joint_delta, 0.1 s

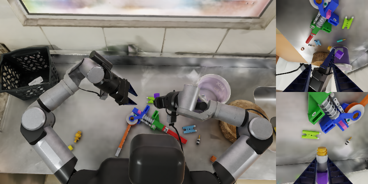R joints -89 -71 65 -121 96 -65 -29, 407 -73 159, 28 30 -91, -31 93 22, 21. L joints -97 69 -68 -90 135 73 -45, 375 41 250, -12 -59 -80, 99 -3 -12, 45. Camera 7 32 1181, 40 0 -92, 3 -100 1

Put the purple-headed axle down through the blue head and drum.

R494493493456526525394479 L500502501499500498499501
